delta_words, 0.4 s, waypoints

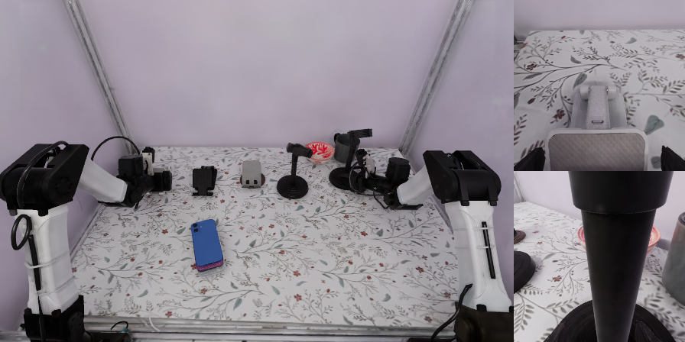R 308 632 732, -68 20 70, 72 3 69, 54. L -364 617 712, 2 47 88, 100 0 -3, 92. Camera 668, -1 64 77, 100 2 0

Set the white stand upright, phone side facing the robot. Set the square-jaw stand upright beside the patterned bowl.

R left 2 down 1 near 1 tipaway 1 ccw 1 tipright 1 open 8 L right 1 down 4 near 2 tipnear 1 open 2
